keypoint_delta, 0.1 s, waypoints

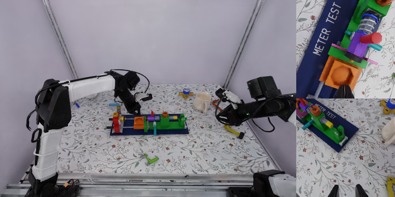R 303 452 418, -44 74 51, 76 0 65, 21. L -61 541 521, 38 92 3, 40 -13 -91, 0. Camera 660, -1 64 77, 100 2 0

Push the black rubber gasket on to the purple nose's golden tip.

R500499500503501503496501497 L513509492477508524473504522
